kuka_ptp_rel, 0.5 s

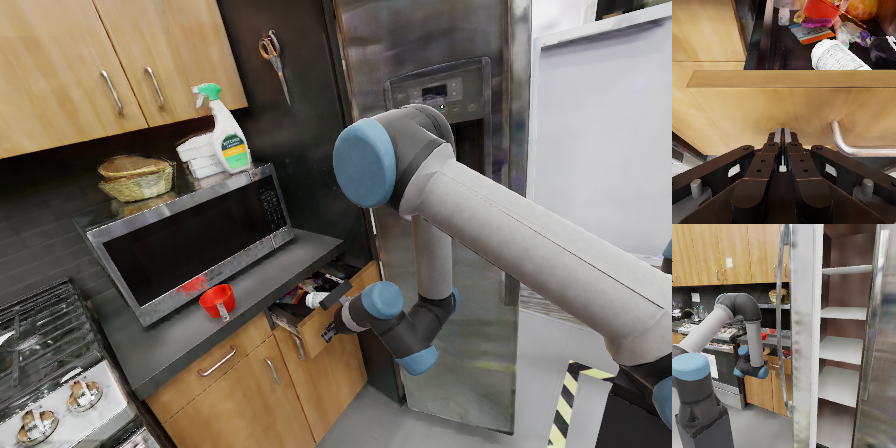R joints -171 -29 117 -227 -89 0, 603 233 -99, 74 13 -67, 17 -99 0, 1. Camera 25 504 483, 78 -49 -40, -60 -78 -20

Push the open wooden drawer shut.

PTP_REL {A1 0.16, A2 5.26, A3 -11.78, A4 0.71, A5 -0.24, A6 -0.06}
GRIP(0.2)
